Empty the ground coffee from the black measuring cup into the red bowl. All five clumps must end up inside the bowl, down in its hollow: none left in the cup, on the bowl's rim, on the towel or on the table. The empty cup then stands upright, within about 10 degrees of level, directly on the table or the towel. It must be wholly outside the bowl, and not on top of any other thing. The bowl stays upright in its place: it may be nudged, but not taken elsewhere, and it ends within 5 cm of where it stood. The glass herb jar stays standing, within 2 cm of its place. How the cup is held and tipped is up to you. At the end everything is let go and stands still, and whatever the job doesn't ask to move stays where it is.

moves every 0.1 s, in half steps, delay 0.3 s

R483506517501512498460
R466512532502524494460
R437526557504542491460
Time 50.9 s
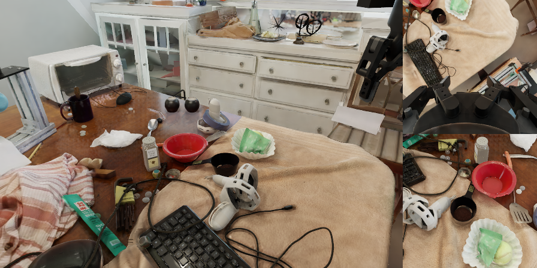C531 R579548357499600502596501529085

R421534570503552486460
R404548587504562484468
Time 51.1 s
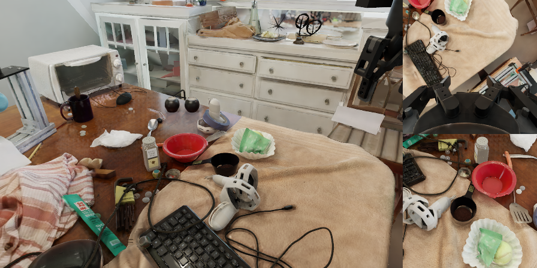C531 R578548358499600502597500526076

R398556591505568483479
R394566594505570483493
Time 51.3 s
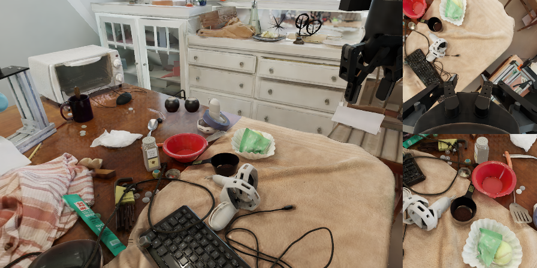C531 R572550363502600504599497513048

R395570592505570483500
R398576591505570483500
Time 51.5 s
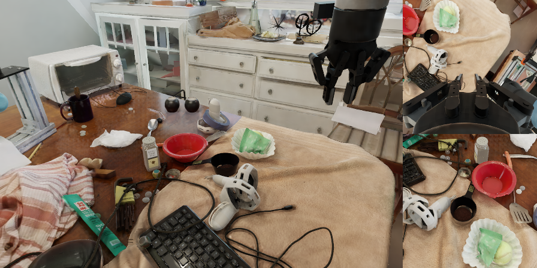C531 R563554371508600504599492493025

R400580590507570483500
R404586587505572483500
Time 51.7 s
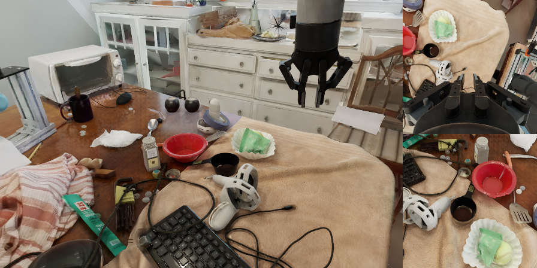C531 R554560380514599503595487471022

R405590583505572483500
R409592578505574483500
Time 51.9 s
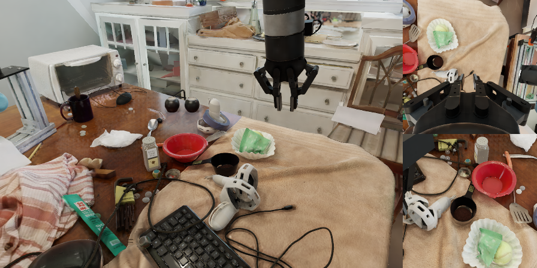C531 R544567388520598501586483451022

R413594573505574483500
R422594566505574483500
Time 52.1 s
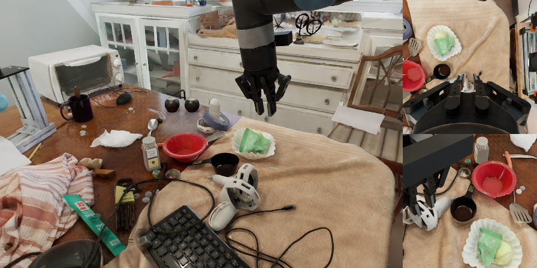C531 R538572394523597499576481437022

R427594561505574483500
R442582548505566483500
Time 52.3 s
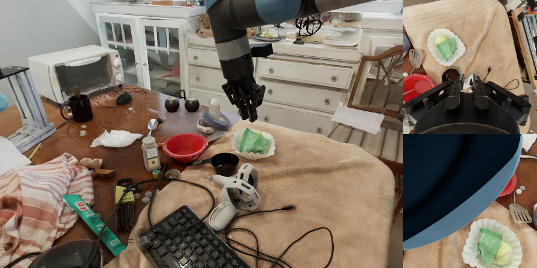C531 R527582404528596493553479418022

R454572540504558484500
R473556526501544487500
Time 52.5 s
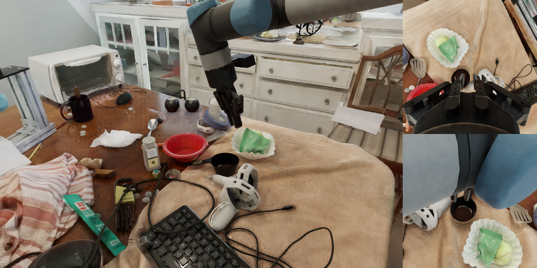C531 R522588408530595489537478410022

R479546520501536492500
R492526510500520496500
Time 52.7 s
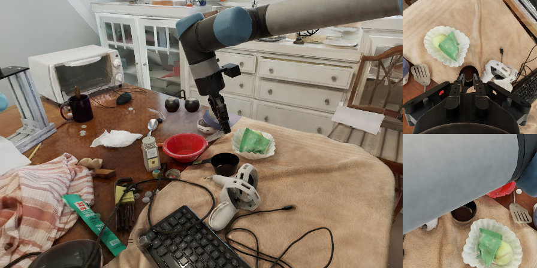C531 R515597414533593483511479403022

R499514504501510498500
R503504499
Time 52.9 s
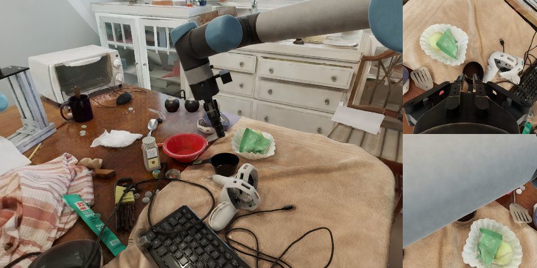C531 R512601417533592479497479402022

R503504499
hold
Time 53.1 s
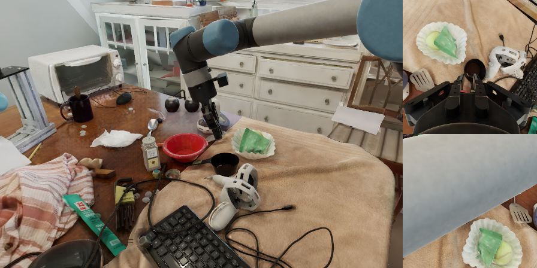C531 R511603418533592478491480402022

R503504499
hold
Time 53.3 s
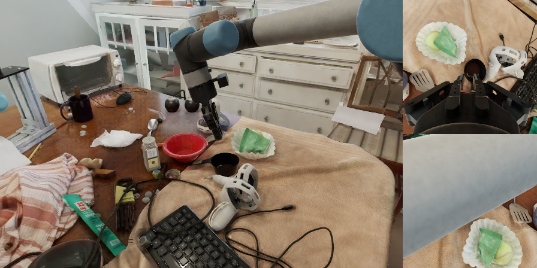C531 R511604418533592478490480403022

hold
R507506498498496489500
R513510501496494477500
R518518503496490460500
R520524504496490451500
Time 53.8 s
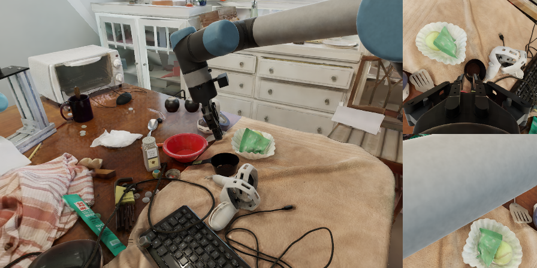C531 R511604418533592478490480403022

R519532501496488445500
R519536501496488445500
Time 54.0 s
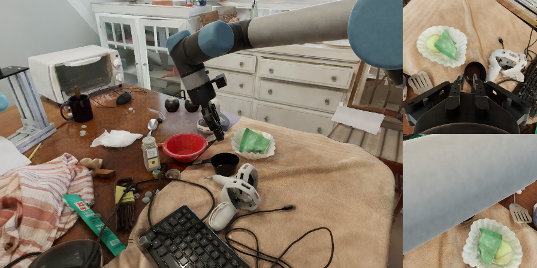C531 R513605418541588477490479403022

R516548498496490460500
R512556496498494478500
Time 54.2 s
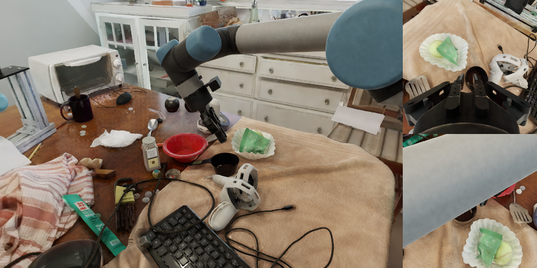C531 R515607418556580477490479403022

R505554493498496493500
R500546494
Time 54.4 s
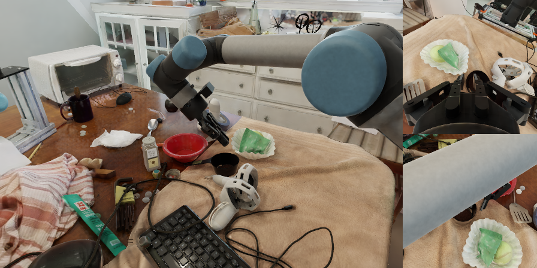C531 R517610418569569478490479403022

R498534493
R498526493
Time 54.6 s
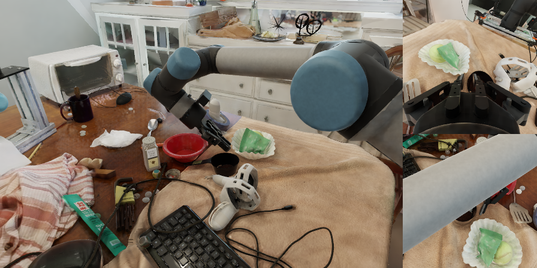C531 R518614418573565479490479403022

R498514495
R498508495
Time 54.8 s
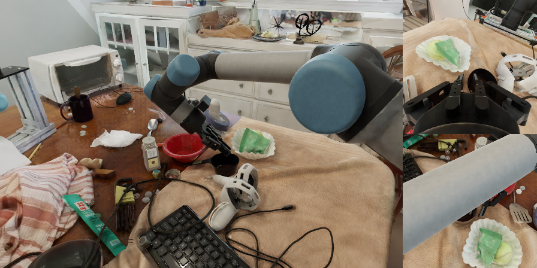C531 R518619418574564479491479403022

R497504497
R497504497
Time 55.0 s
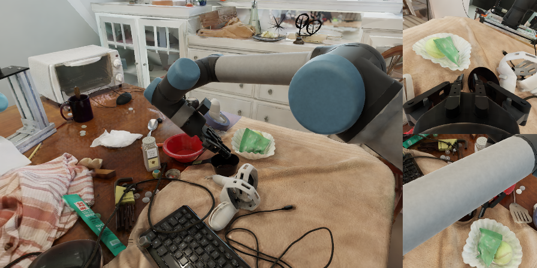C531 R518620417574564479491479403022

hold
hold
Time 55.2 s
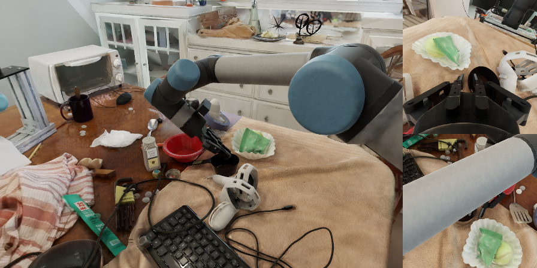C531 R518621417574564479491479403022

hold
hold
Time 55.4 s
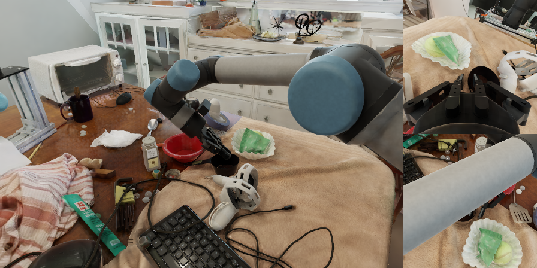C531 R518621417574564479491479403022

hold
hold
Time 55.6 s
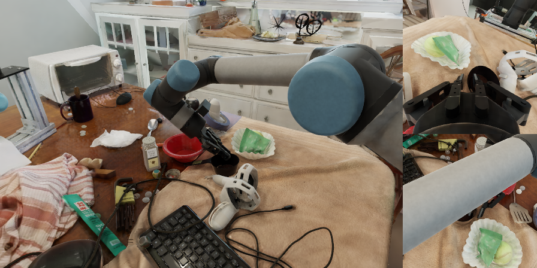C531 R518621417574564479491479403022

R500500500500500500478
R500500500500500500478
R500500500500500500479
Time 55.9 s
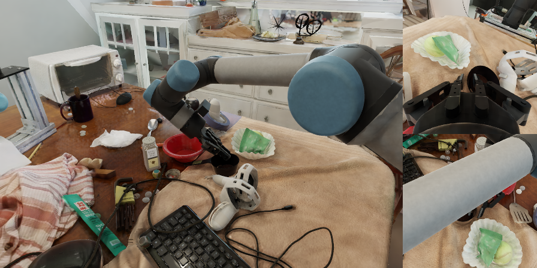C531 R518621417574564480491479403022

R500500500500500500494
R500500500500500500494
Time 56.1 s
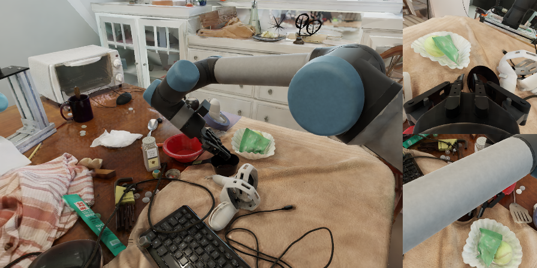C531 R518621417574564480491479403013

R500500500500500500494
R499498502500494500494
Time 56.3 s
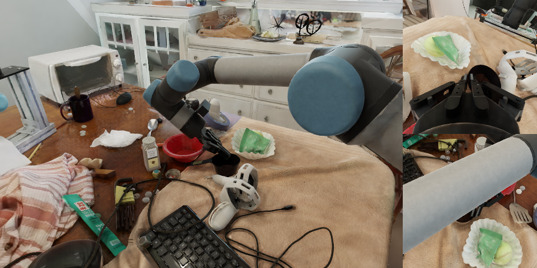C531 R518621417574564480491479403006

R497496503500488500494
R493492502502478501494
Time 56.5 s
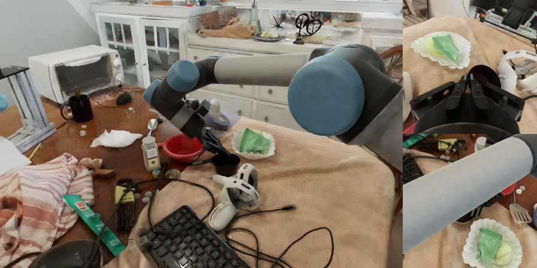C531 R518621417574564480491479403006

R491486501501474503494
R487466501502472507494
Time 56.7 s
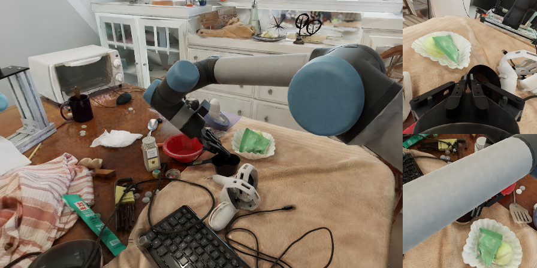C531 R518621417574564481493479402006

R483446504502474511494
R467422508507476526494
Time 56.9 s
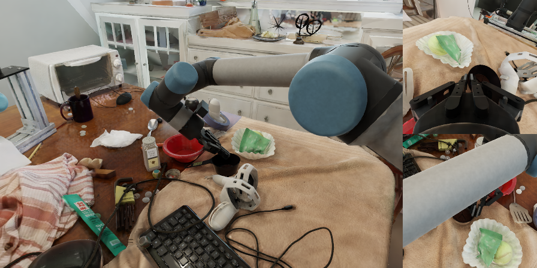C531 R517621417575564486500479402006

R453410511510478540494
R436414516509478553494
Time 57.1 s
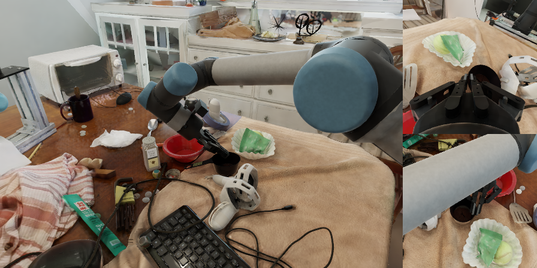C531 R516619417575566493508480402006

R430426515506476556494
R426444518503476557494
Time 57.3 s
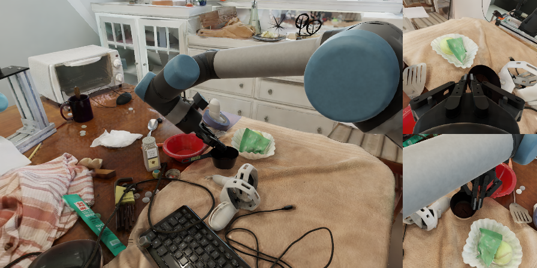C531 R513613418570572499517483403006

R428452519503476557494
R431462522501478558494
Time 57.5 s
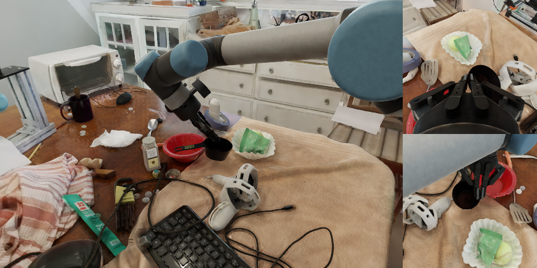C531 R507606419557582506526489404006

R433464523499478558494
R446472522496482548494
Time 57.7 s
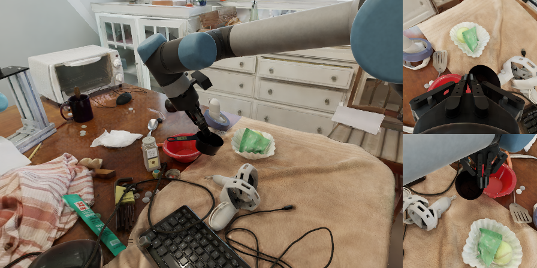C531 R502603420545589510533493406005

R460476519496486537494
R483484511498494521495
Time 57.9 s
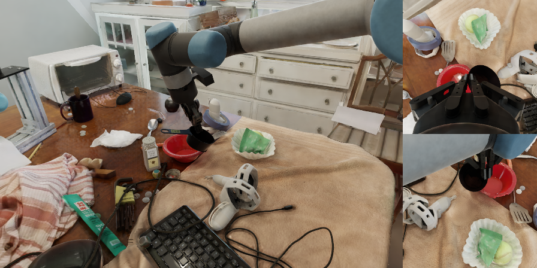C531 R494600422523596513542502409005

R495488507501498509495
R503490503
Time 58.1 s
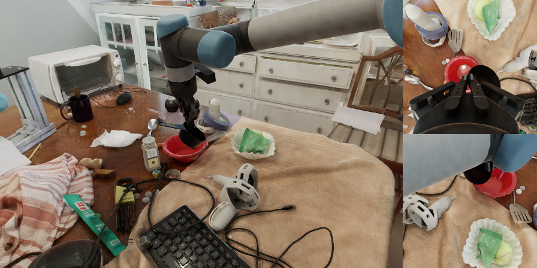C531 R489598424508599513546507412005

R503490503
R501492503
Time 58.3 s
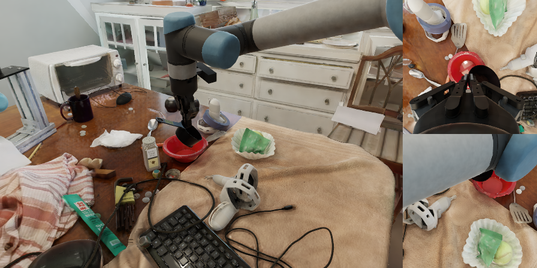C531 R487597425502599512547510413005

R501492503
R501492503
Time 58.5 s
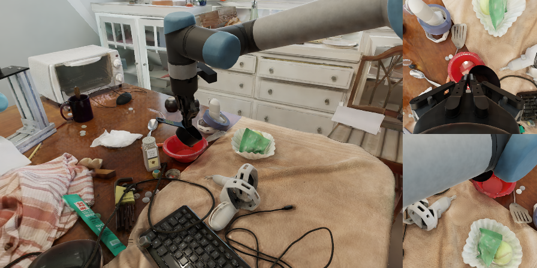C531 R487597425502599512547510412005

R501494503
hold
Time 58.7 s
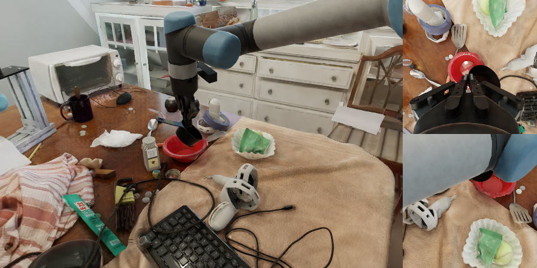C531 R487597425502599512547510412005

hold
hold
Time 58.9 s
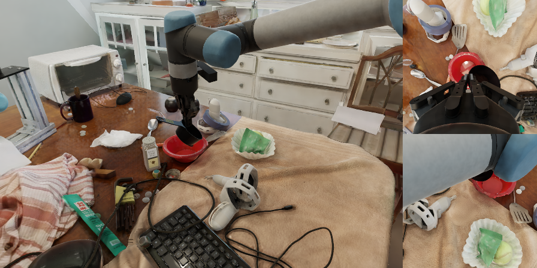C531 R487596425502599513547510413005

hold
R490496505498498510495
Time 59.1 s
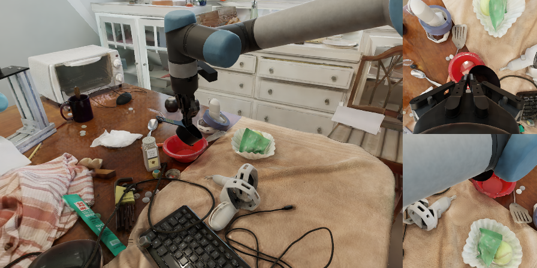C531 R487596425502599513547510413005

R480494507496494520495
R466492517492492536495
R459492523491490546495
R457494526490492554495
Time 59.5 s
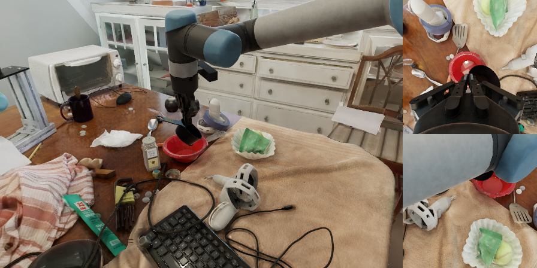C531 R486596426499599512548511413005

R463496524489492556495
R472500521488492551495
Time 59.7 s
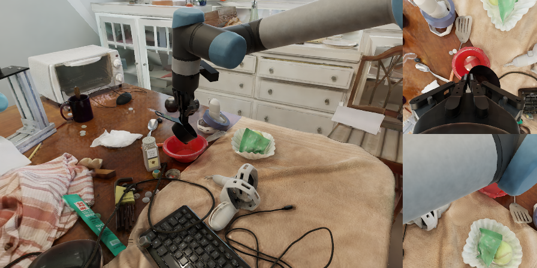C531 R483595427487599510549515414005

R479502520487492551495
R489508517486494546495
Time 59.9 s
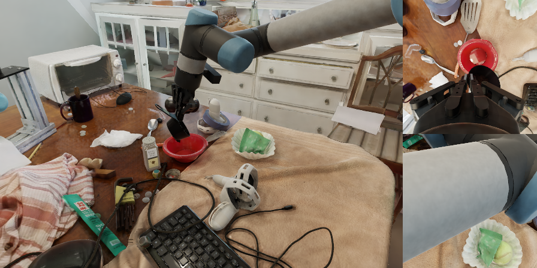C531 R479594430470595506548520415005

R494512515487496544495
R500516511489498539495
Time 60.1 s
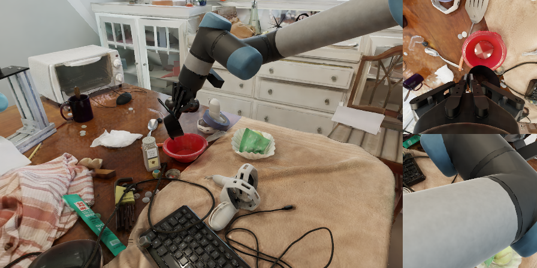C531 R477594431458591503547524415005

R501518509488498536495
R506520507488498536495
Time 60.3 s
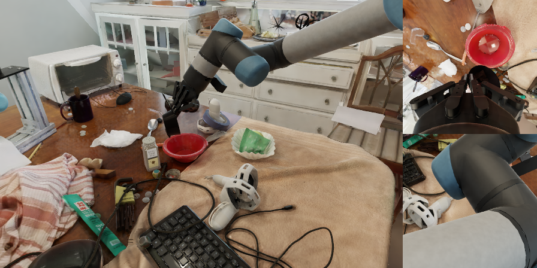C531 R476593433442581497544529415005

R508520507488498536495
R513522505488500536495
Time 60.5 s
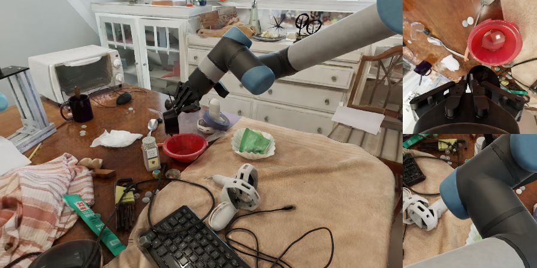C531 R475593434432573495541531414005

R513522505486500535495
R512522503488500530495
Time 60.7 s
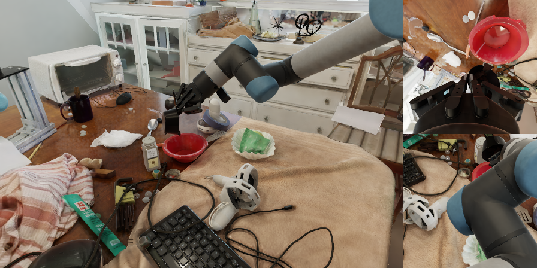C531 R475594435426567492539532414005

R510520502491500522495
R507518498494500510495
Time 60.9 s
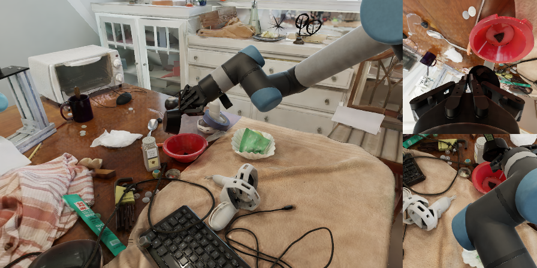C531 R476594436419557490535534413005

R505516498
R501514496
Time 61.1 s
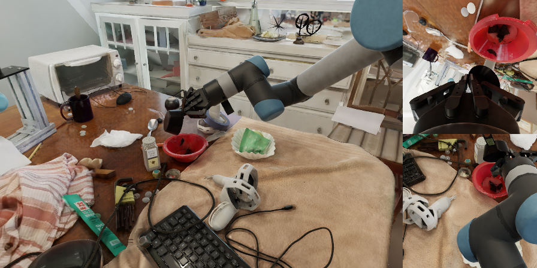C531 R478595436412546488531535411005

R501512498
R501512498
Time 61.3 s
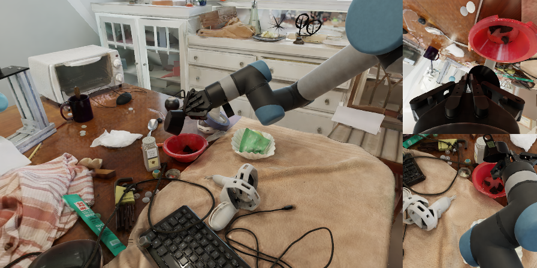C531 R478596437411543487529535411005

R501510498
R501506498
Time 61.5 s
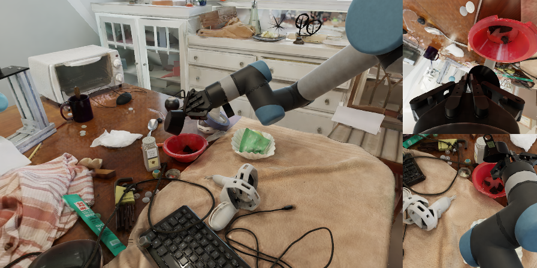C531 R478596436411543487530535411005

hold
hold
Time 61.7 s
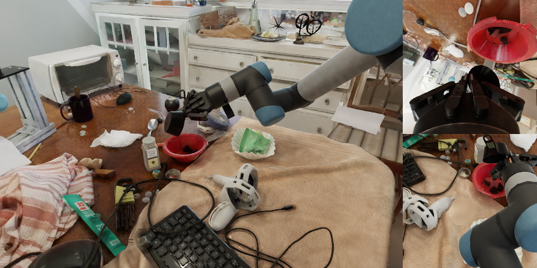C531 R478597436411543487530534411005

hold
R494498498504500489495
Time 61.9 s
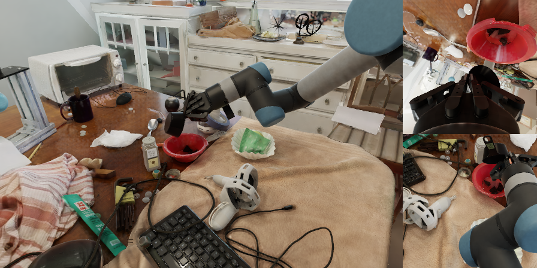C531 R478597436411543487530534411005

R491494496507500477495
R486488492514500458495
R485480490516500448495
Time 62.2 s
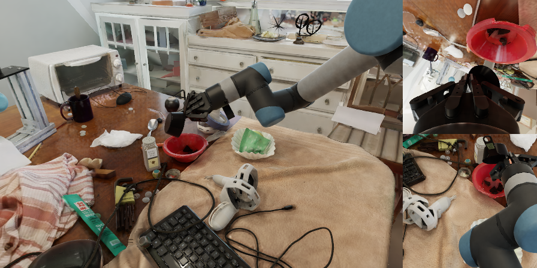C531 R478597436411544487530534411005

R489476485520502437495
R494476483523502432495
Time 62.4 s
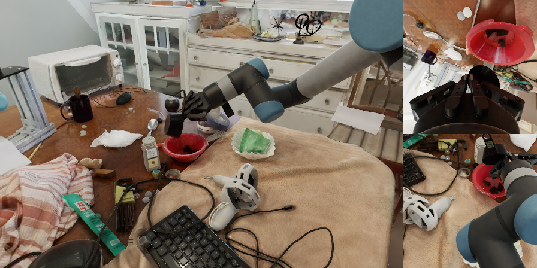C531 R478598436414549488532533411005

R507480477521504429495
R517482474521506429495
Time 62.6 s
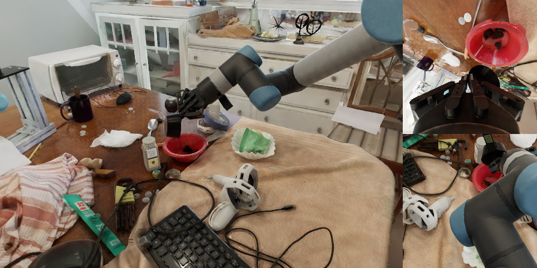C531 R477597435426566491538531413005

R533486470519512430495
R543488467520514428495
